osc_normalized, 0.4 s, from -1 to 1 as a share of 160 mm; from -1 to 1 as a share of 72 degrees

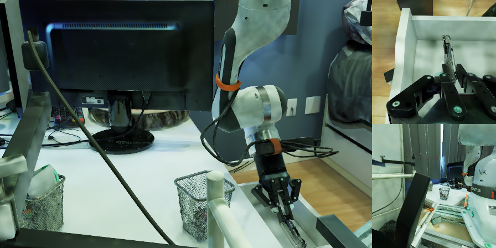R 307 -25 -64, -63 26 -74, 41 91 -3, 20. Camera -189 719 514, 71 -60 -36, -65 -76 0

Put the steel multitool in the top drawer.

[0.000, 0.001, -0.154, 0.000, 0.006, -0.002, 1.00]
